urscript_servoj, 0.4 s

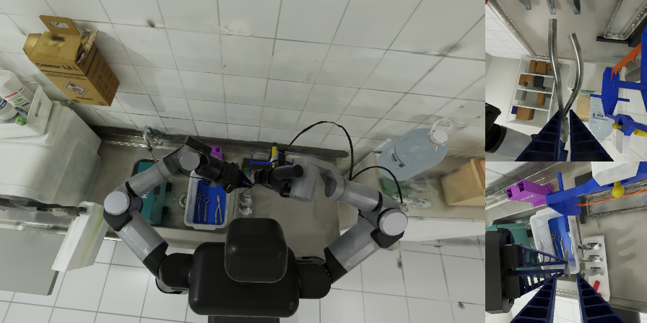R joints -109 -77 57 -119 -115 75 1, 321 -50 427, 28 40 -87, -19 -87 -46, 26. L joints -85 70 -62 -103 144 58 -38, 322 -20 385, -20 -79 -58, 98 -14 -15, 12. Camera 53 12 1326, 37 0 -93, 2 -100 1
servoj([-1.9052, -1.3387, 0.9997, -2.0843, -2.0123, 1.3006, 0.0256]) # right
rq_move(192) # right
servoj([-1.4922, 1.2267, -1.0885, -1.7944, 2.5199, 1.0155, -0.6617]) # left
rq_move(225) # left

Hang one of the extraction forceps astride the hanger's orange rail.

servoj([-1.8919, -1.3217, 1.0160, -2.0928, -1.9873, 1.2805, 0.0361]) # right
rq_move(255) # left
